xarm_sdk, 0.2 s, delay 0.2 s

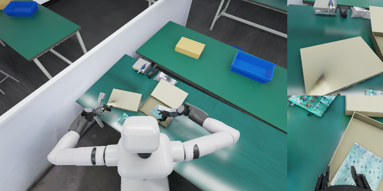R 360 -150 73, 19 58 -79, 97 -26 5, 46. L 477 260 81, 58 -48 -66, -58 -81 9, 0. Camera -154 14 1256, 53 -3 -85, -5 -100 0
right.set_servo_cartesian([360.2, -149.8, 73.4, 176.4, -37.4, 77.4])
right.set_gripper_position(553)
left.set_servo_cartesian([476.7, 259.6, 80.9, 172.0, -48.3, -29.5])
left.set_gripper_position(0)

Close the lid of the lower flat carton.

right.set_servo_cartesian([367.1, -170.8, 74.5, 178.1, -39.8, 71.8])
right.set_gripper_position(538)
left.set_servo_cartesian([485.8, 263.1, 80.6, 170.8, -48.5, -27.0])
